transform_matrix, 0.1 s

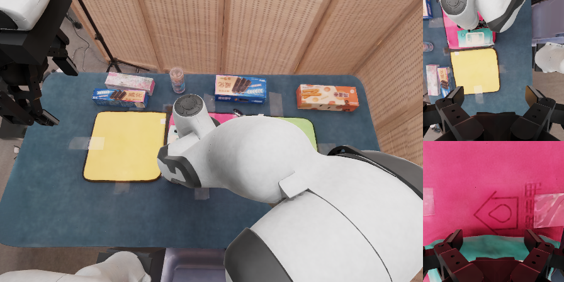R 430 80 33, 0 1 -100, -100 -7 0, 85. L 330 251 520, -1 -1 -100, -100 -1 1, 85. Camera 158 -4 833, 37 3 -93, 12 -99 1
right matrix: 0.067 -0.998 0.003 0.430 -0.998 -0.067 0.008 0.080 -0.008 -0.003 -1.000 0.033; gripper: 0.085
left matrix: 0.014 -1.000 -0.012 0.330 -1.000 -0.013 -0.010 0.251 0.010 0.012 -1.000 0.520; gripper: 0.085

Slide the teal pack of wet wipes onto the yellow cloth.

right matrix: 0.063 -0.998 -0.005 0.434 -0.998 -0.062 -0.004 0.136 0.003 0.006 -1.000 0.024
left matrix: 0.015 -1.000 -0.008 0.329 -1.000 -0.015 -0.013 0.250 0.013 0.008 -1.000 0.520
